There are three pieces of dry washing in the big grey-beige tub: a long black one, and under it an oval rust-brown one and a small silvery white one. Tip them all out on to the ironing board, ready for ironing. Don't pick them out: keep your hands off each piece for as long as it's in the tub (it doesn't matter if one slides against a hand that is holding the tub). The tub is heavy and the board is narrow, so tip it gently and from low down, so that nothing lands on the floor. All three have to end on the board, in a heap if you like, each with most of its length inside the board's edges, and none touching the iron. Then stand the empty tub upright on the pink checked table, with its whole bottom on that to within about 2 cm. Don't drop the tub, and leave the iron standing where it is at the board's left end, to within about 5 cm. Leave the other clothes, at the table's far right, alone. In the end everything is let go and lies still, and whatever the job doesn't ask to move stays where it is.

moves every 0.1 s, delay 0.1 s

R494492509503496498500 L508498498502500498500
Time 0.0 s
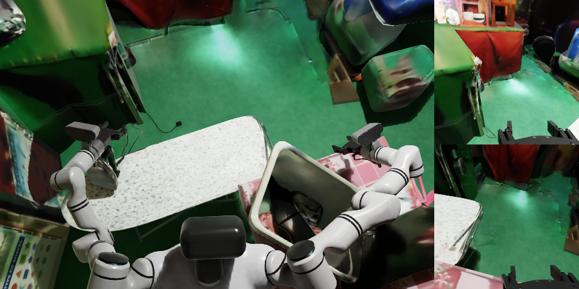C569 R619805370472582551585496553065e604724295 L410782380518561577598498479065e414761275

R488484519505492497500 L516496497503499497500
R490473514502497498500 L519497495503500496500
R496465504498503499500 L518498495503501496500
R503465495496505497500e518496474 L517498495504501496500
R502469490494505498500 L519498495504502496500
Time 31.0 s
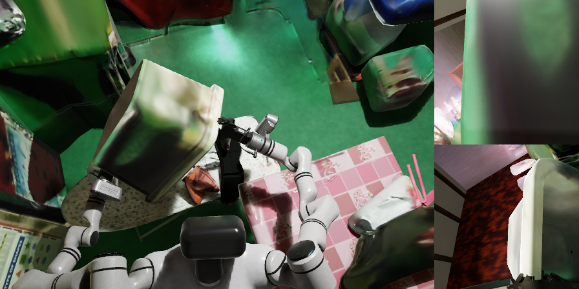C569 R495749368410468530460588475012e575756295 L413781362518511598571567479065e387741240

R489505484502494498490 L506484502504502500500
R488503484502495498490 L506484503505502501500
R489503484502495498490 L506483503505501500500
R489504483502495498490 L507484503505501500500
R489504483502495498490 L507484503504502500500
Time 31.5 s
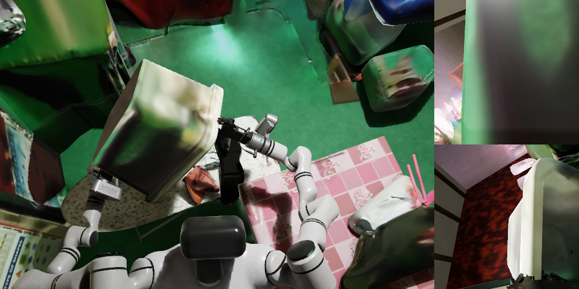C569 R495749368410468530460588475012e575755295 L413781361518511598571568480065e387740240

R489504483502495498490 L507484503504502500500
R489505484502494498490 L507485503505502500500e501502500
R489505484502494498490 L507485503505501500500
R488503483502495498490 L506485503505501500500
R489503483502495498490 L507484503504502500500
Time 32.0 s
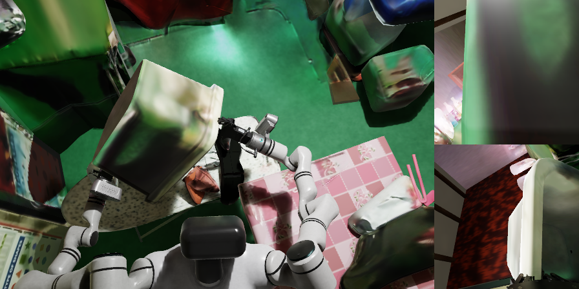C569 R495749368410468530460588475012e574755296 L413781361518511598571567480065e387741240

R490505483502495498490 L507484503504502500500
R489505484502495498490 L507485503504502500500
R489504484502495498490 L507484503505501500500
R489504484502495498490 L507484503505501500500
R489504484502495498490 L507484503505502500500
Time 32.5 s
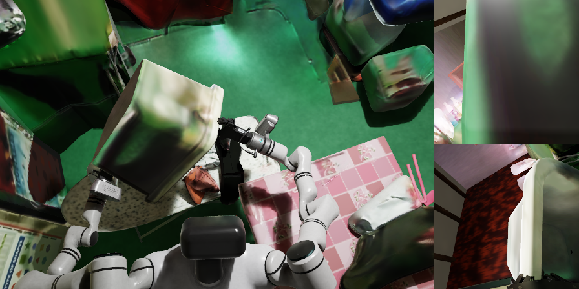C569 R495749368410468530460588475012e575756295 L413781361518511598571568479065e387741240

R489504484502495498490 L507484503504502500500
R489504484502495498490 L507484503504502500500
R489504484502495498490 L507484503505501500500
R489504484502495498490 L507484503505501500500
R489504484502495498490 L507484503505502500500
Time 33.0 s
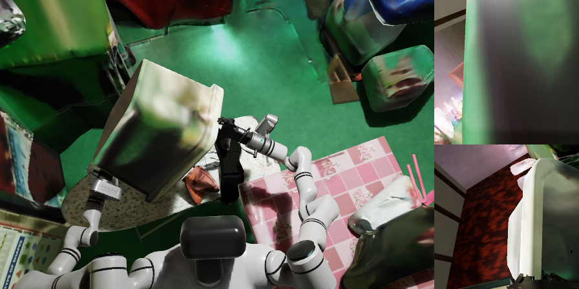C569 R495749368410468530460588475012e575756295 L413781361518511598571567479065e387741240

R489504484502495498490 L507484503504502500500
R489504484502495498490 L507484503505502500500
R489504484502495498490 L507484503505502500500
R489504483502495498490 L507484503505502500500
R489504483502495498490 L507484503505501500500
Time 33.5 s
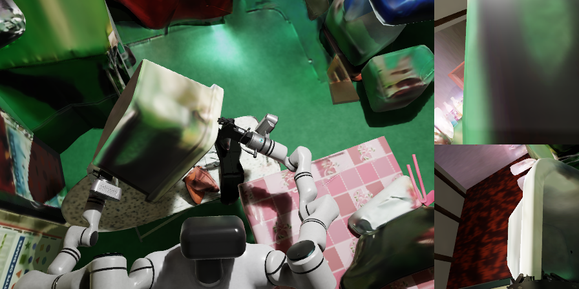C569 R495749368410468530460588475012e575756295 L413781361518511598571567479065e387741240

R489505484501494498490 L507485503504501501500
R489505484501494498490 L507485503504502500500
R488503483502495498490 L507484503505502500500
R488503483503495498490 L507483503505502500500
R489504483502495498490 L507484503505502500500
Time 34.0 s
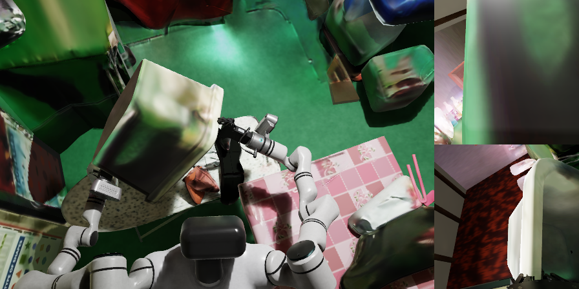C569 R495749368410468530460588475012e575756295 L413781362518511598571567479065e387741240

R489504483502494498490 L507484503505502500500
R489504483502494498490 L507484503505502501500
R489504484502495498490 L507484503505501500500
R489503483502495498490 L507484503505501500500
R489504483502495498490 L507484503504502500500
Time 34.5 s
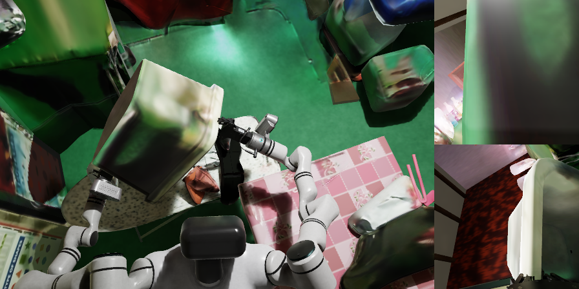C569 R495749368410468530460588475012e575755295 L413781362518511598571567480065e387741240

R489504484502495498490 L507485502504502500500
R489504484502495498490 L507485503504502500500
R489504484502495498490 L507485503505501500500
R489504484502495498490 L507485503505501500500
R489504483502494498490 L507485503504502500500
